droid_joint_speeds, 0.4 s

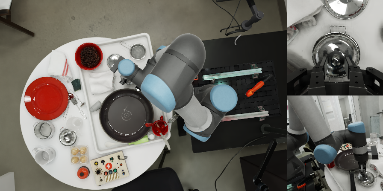R joints -224 -55 134 -169 -90 1, 393 -191 80, 0 0 -100, -71 -70 0, 31. Camera 354 -11 1371, -2 -5 -100, -99 14 1

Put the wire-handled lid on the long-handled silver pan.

[0.00, -0.10, 0.01, 0.10, 0.00, 0.00, 0.58]
